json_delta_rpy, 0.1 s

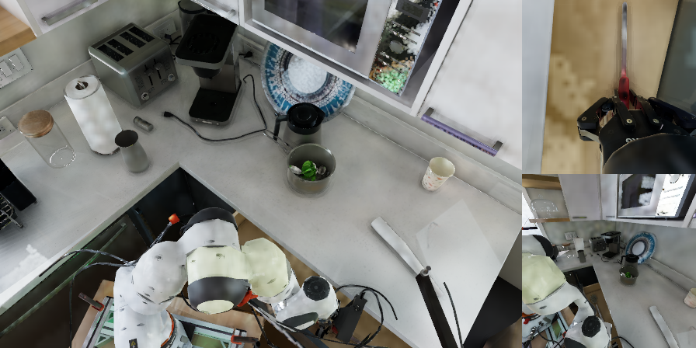R 172 -520 -144, 0 -27 -96, -95 30 -8, 30. Camera -168 -367 1176, 55 14 -82, 24 -97 0

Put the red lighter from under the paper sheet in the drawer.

{"arm": {"grip": 0.50}}
